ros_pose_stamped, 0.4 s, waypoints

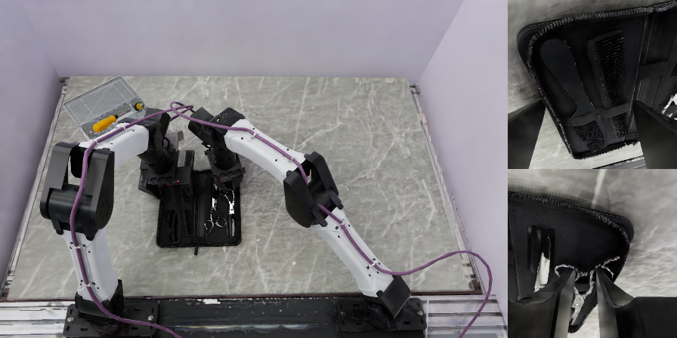R 338 47 19, 8 0 -100, 27 -96 2, 21. L 319 192 24, 6 -24 -97, -6 -97 23, 88. Camera -167 25 960, 51 -4 -86, -2 -100 4
right_pose: {position: {x: 0.3379, y: 0.0469, z: 0.0185}, orientation: {x: 0.989, y: 0.139, z: 0.041, w: 0.004}}
right_gripper: {position: 0.0211}
left_pose: {position: {x: 0.3192, y: 0.1918, z: 0.0241}, orientation: {x: 0.992, y: -0.024, z: 0.033, w: 0.119}}
left_gripper: {position: 0.0878}

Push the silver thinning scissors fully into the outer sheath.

right_pose: {position: {x: 0.3216, y: 0.0443, z: 0.0207}, orientation: {x: 0.995, y: 0.089, z: 0.045, w: 0.005}}
right_gripper: {position: 0.0084}
left_pose: {position: {x: 0.3207, y: 0.1813, z: 0.0209}, orientation: {x: 0.989, y: -0.033, z: 0.036, w: 0.141}}
left_gripper: {position: 0.0879}
